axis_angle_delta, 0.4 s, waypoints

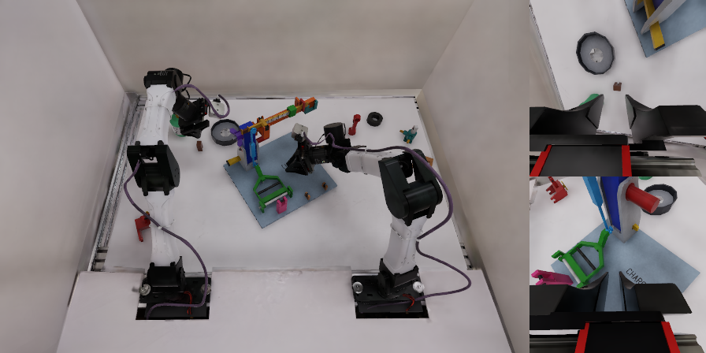R 381 -34 70, 14 91 -39, 97 -20 -13, 20. L 495 265 127, 13 -45 -88, -99 -4 -12, 47. Camera -169 41 950, 50 1 -87, -1 -100 -1

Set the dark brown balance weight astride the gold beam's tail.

right rotation: 0.05 0.92 0.40 0.1; gripper: 2.0
left position: -1.1 5.2 -6.2; rotation: -0.96 0.24 -0.12 18.3; gripper: 4.8
